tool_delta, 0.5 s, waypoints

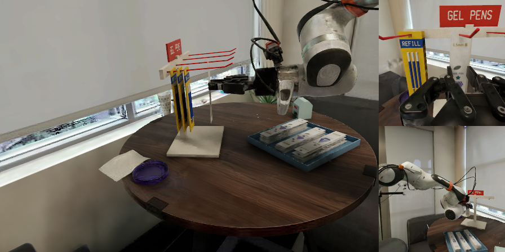R 52 180 699, -98 1 22, 22 2 98, 32. Camera 386, -4 39 92, 100 9 0

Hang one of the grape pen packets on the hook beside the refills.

R500500505500500500468
